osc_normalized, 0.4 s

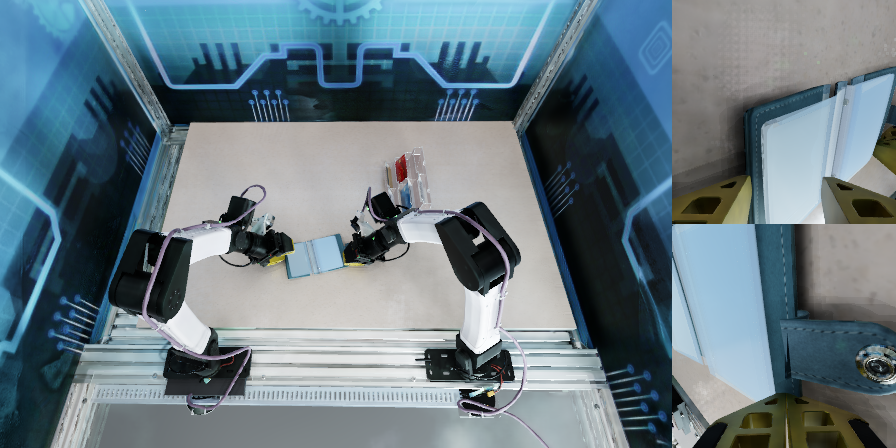R 262 -22 12, -13 67 -73, 14 -71 -69, 0. L 277 141 28, 14 -62 -77, 19 -75 64, 37. Camera -159 -6 953, 50 1 -87, 1 -100 -1

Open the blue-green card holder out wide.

[0.000, -0.002, 0.000, 0.000, 0.000, 0.000, 1.00, 0.009, -0.036, -0.007, 0.000, 0.003, -0.001, 0.24]
